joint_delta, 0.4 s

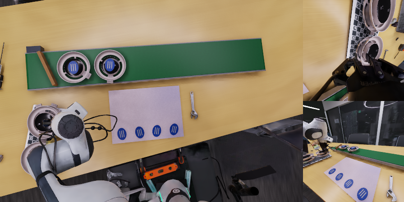R joints 48 22 0 -117 42 155 14, 438 515 78, 2 46 -89, 6 89 46, 40. Camera 459 171 893, 5 -10 -99, -8 -99 9

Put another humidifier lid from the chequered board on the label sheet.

R501497499496499499502501
